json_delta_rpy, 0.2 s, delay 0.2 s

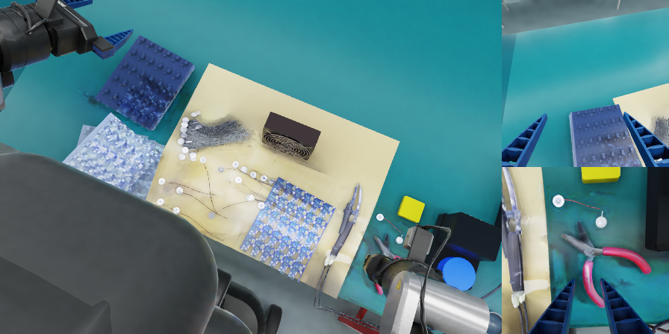R 231 -390 36, 17 -1 -98, -2 -100 1, 33. L 436 319 249, 78 -20 -59, -25 -97 -1, 101. Camera 147 -111 893, 20 9 -98, 41 -91 0

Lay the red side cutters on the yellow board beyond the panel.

{"right": {"position": {"x": 0.5, "y": -0.7, "z": -12.9}, "rotation": {"roll": 0.0, "pitch": 0.1, "yaw": 0.4}, "grip": 0.32}}
